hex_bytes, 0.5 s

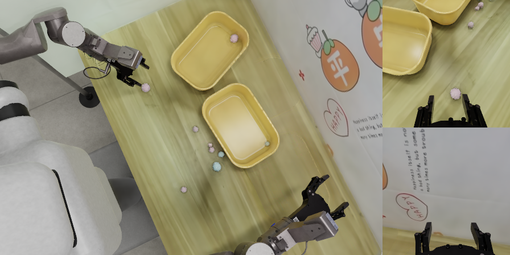R 344 837 -45, 80 27 54, 56 1 -83, 70. L -150 1008 295, 58 78 -22, -40 4 -92, 50. Camera 1097, 0 99 13, 100 0 0

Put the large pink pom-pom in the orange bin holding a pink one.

8008008008008008000006D78D186173D7848554C2
